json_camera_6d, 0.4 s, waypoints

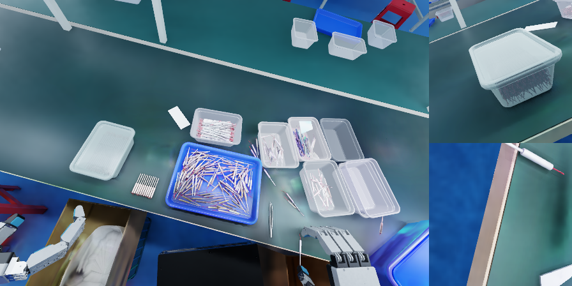R 291 357 532, -15 27 95, -54 78 -31, 75, tips -100 -53 143, -122 -145 145, -94 -160 142, -67 -177 139. L -462 196 441, -10 -70 71, 99 -3 11, 106, tips -104 46 145, -135 172 142, -105 187 141, -75 199 139. Camera 631, 10 -42 -90
{"right": {"position": [0.291, 0.357, 0.532], "rotation": [0.829, 0.558, -0.031, -0.539, 0.783, -0.310], "gripper": 0.075, "thumb": [-0.100, -0.053, 0.143], "index": [-0.122, -0.145, 0.145], "middle": [-0.094, -0.160, 0.142], "ring": [-0.067, -0.177, 0.139]}, "left": {"position": [-0.462, 0.196, 0.441], "rotation": [0.057, -0.712, -0.700, 0.993, -0.029, 0.110], "gripper": 0.106, "thumb": [-0.104, 0.046, 0.145], "index": [-0.135, 0.172, 0.142], "middle": [-0.105, 0.187, 0.141], "ring": [-0.075, 0.199, 0.139]}}

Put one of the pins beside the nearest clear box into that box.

{"right": {"position": [0.290, 0.366, 0.538], "rotation": [0.845, 0.535, -0.017, -0.512, 0.799, -0.316], "gripper": 0.079, "thumb": [-0.100, -0.053, 0.143], "index": [-0.122, -0.145, 0.145], "middle": [-0.094, -0.160, 0.142], "ring": [-0.067, -0.177, 0.139]}, "left": {"position": [-0.462, 0.196, 0.441], "rotation": [0.056, -0.712, -0.700, 0.993, -0.029, 0.110], "gripper": 0.109, "thumb": [-0.103, 0.046, 0.145], "index": [-0.135, 0.172, 0.142], "middle": [-0.105, 0.186, 0.141], "ring": [-0.074, 0.198, 0.139]}}
